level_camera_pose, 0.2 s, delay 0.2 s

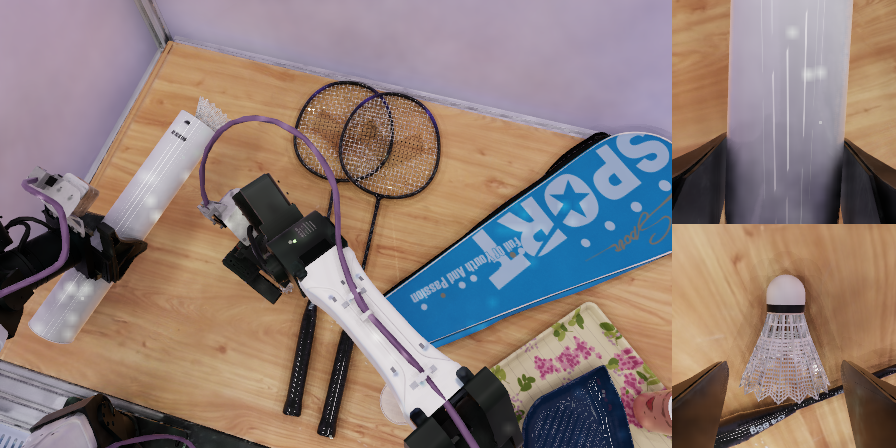R -88 692 203, -36 90 25, 57 0 82, 74. L -332 632 240, 49 51 71, 83 -2 -55, 64. Camera 745, 0 93 37, 100 0 0
R478673301464590525557500582074 L417658310549551571583498445064

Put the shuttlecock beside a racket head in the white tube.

R478679301467591523558501581074 L417658310549551571583498445058
